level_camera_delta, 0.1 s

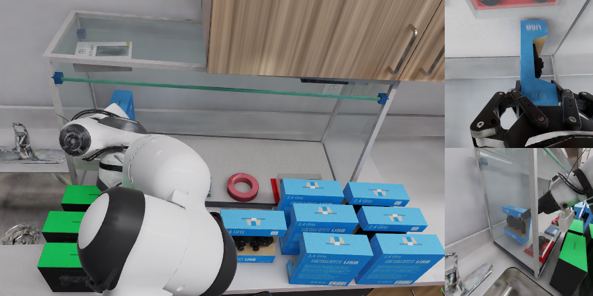R -258 737 779, 0 63 78, -100 0 0, 56. Camera 923, 7 71 70, 100 -10 0

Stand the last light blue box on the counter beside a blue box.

R515469492505504501460
